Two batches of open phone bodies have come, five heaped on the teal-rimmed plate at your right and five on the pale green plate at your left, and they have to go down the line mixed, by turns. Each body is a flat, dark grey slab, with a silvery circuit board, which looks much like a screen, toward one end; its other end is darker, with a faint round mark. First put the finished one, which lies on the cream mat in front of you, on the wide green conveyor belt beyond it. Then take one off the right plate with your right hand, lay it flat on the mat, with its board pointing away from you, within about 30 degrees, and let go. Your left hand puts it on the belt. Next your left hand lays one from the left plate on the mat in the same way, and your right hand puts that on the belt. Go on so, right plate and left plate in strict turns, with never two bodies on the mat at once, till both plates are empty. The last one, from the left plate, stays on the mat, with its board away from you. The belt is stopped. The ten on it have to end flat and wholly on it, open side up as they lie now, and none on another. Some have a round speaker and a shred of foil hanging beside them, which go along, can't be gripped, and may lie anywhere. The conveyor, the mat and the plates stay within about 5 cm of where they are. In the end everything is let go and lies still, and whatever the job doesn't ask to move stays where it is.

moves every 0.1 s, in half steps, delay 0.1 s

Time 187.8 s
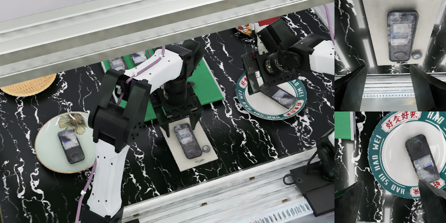C553 R555782472479584549591499541078 L495785447498599511594498535064

R369518430505520503500 L301456490540502522500
R369516436508524506500 L307466497545504522500
R369520439508524506500 L309472503547506521500
R373526441508522506500 L309478505549508522500
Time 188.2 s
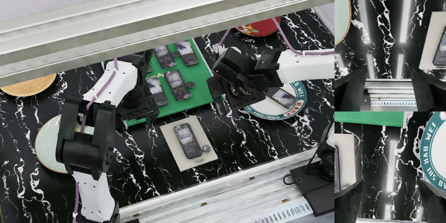C553 R535786461480584550592498540078 L470780443492596525593498537064

R377530443508520506500 L309482505549508522500
R399530452509518504500 L333488508545510522500
R419526462507516504500 L358490512539512520500
R453518481507516504500 L405494520532516516500
